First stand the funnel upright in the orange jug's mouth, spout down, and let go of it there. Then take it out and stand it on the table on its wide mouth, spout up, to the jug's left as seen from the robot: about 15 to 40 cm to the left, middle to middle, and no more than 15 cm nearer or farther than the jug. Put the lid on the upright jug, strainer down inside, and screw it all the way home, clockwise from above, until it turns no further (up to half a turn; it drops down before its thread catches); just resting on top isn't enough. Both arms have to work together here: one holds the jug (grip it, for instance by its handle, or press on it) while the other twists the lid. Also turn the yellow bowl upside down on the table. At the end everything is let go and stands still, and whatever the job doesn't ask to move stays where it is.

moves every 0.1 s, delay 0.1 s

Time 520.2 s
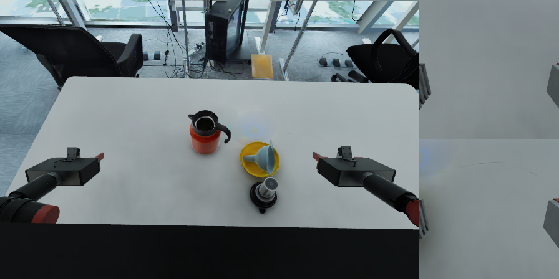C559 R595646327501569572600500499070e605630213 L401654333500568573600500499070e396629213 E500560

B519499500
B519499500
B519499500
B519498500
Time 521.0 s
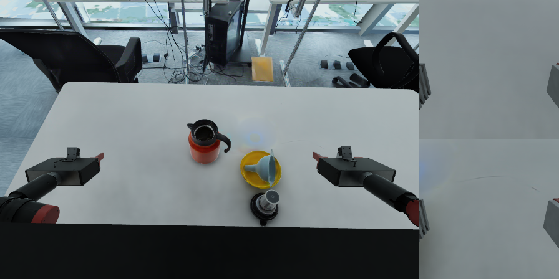C559 R596641327500569572600500500070e608625212 L402649330499568573600500501070e399625209 E500560

B519498500
B519499500
B519499500
B519499500
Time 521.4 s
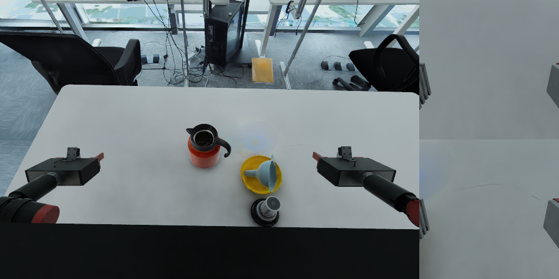C559 R597644325500569572600500501070e610629211 L403653327499568573600500501070e400628207 E500560

B519498500
B519498500
B518498500
B518498500
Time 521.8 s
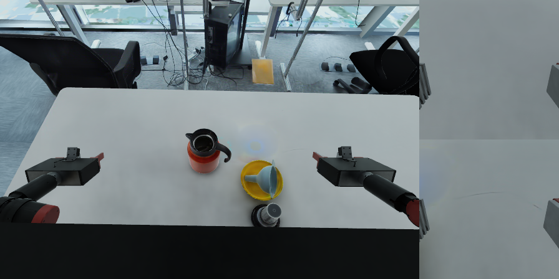C559 R596643326500569572600500501070e609628212 L402652328499568573600500501070e400627208 E500560

B518499500
B519499500
B519498500
B514498500
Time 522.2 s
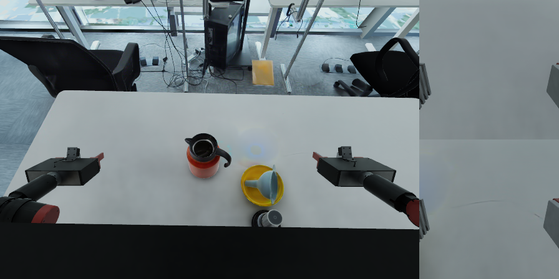C559 R598643325500569572600500500070e610627210 L403651327499568573600500501070e401627206 E500560

B509499500
hold
hold
hold
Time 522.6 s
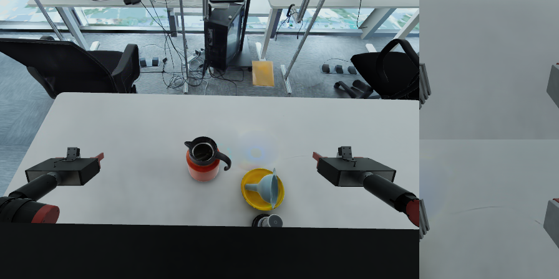C559 R595646322500569572600500500070e607630208 L401654325499568573600500500070e396630205 E500560

hold
R497500498498500502500 L505497501499503496500
R495500497496499503500 L510495503499506492500
R491499495493498506500 L519490507499511485500
R487499492490498508500 L526487508497515480500
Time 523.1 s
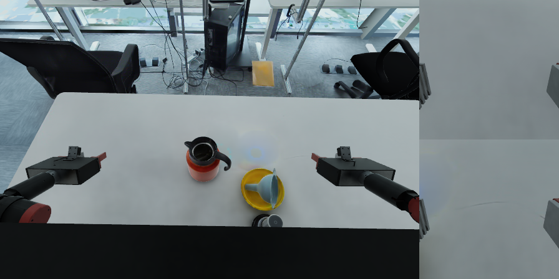C558 R596642324495574568600505501070e610627217 L410649330516569570599487491070e389624214 E500560

R483499489487497511500 L529484510497518477500
R479498487485496513500 L531483511497519476500
R478497487484496513500 L533483509496519475500
R478498486483496514500 L531482510496519475500
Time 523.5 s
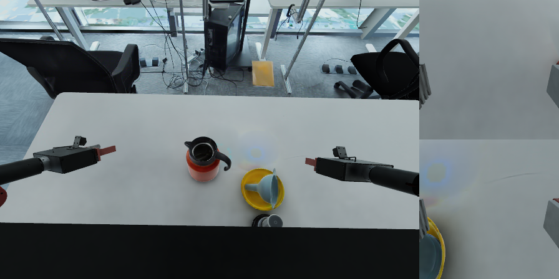C559 R584646315478584550597524503070e606634228 L420647330557560556582452467070e363621222 E500560

R478498486484496514500 L530482511497519475500
R477498486484496514500 L528483511496518475500
R478498487484497514500 L530479512496518473500
R479497487484497513500 L531478511497518474500
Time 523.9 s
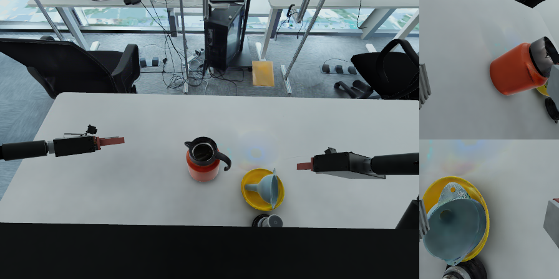C558 R578642312457586526589545499070e606630246 L436636338588534532546425452070e359613245 E500560

R482498488487497511500 L530479511497517476500
R485498490489497509500 L527481510497517478500
R489498494492498506500 L519484508498512484500
R493499496495499504500 L514488507499507489500
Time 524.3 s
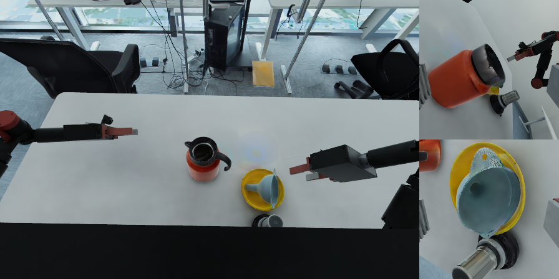C558 R571641308444582509582557494070e602629252 L448629342600504508507414450070e369616265 E500560

R497499498497499502500 L507494503500504494500
L502498500
hold
hold
